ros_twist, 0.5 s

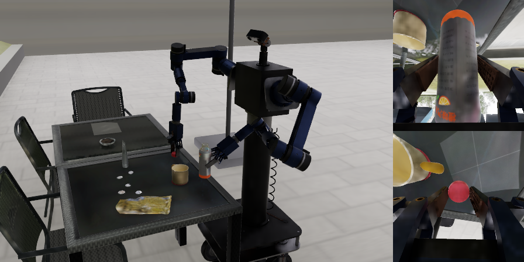R 413 -113 114, 4 -6 -100, 29 -95 7, 38. L 349 191 171, 83 -3 -56, 4 100 1, 56. Camera 941 1675 922, -32 -88 -34, -94 34 0

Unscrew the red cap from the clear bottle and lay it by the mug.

right_twist: {linear: {x: -0.125, y: 0.061, z: -0.113}, angular: {x: 0.11, y: 0.07, z: 0.26}}
right_gripper: {position: 0.000}
left_twist: {linear: {x: 0.000, y: 0.000, z: 0.000}, angular: {x: 0.00, y: 0.00, z: 0.00}}
left_gripper: {position: 0.016}
